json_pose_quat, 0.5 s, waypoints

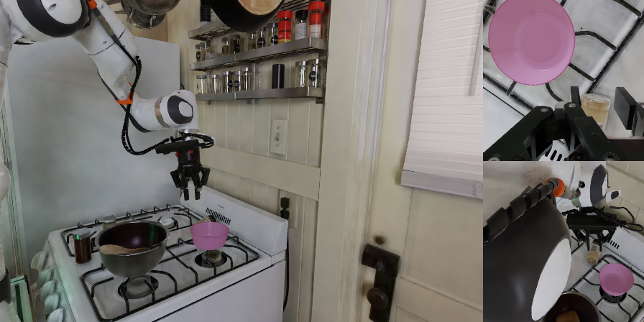R 536 141 178, -5 -23 -97, -52 84 -17, 36. Camera 77 -646 463, 64 75 -18, 76 -64 2
{"arm": {"position": [0.536, 0.141, 0.178], "rotation": [0.055, 0.267, -0.956, 0.105], "gripper": 0.036}}

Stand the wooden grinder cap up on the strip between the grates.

{"arm": {"position": [0.607, 0.189, 0.153], "rotation": [0.019, 0.223, -0.971, 0.082]}}
